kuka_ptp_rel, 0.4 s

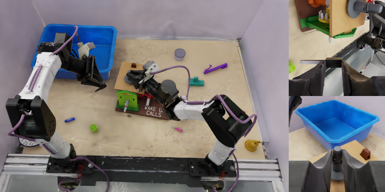R joints 45 99 44 64 -5 1, 346 56 226, 64 75 15, 76 -65 0, 16. L joints -1 94 87 -70 44 -5, 299 180 222, 13 -70 -70, -8 -71 70, 27. Camera -158 -1 963, 47 0 -88, 2 -100 2

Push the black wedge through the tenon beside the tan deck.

R: PTP_REL {A1 0.19, A2 -0.05, A3 -0.07, A4 -0.12, A5 0.23, A6 -0.06}
R: GRIP(0.0)
L: GRIP(13.5)
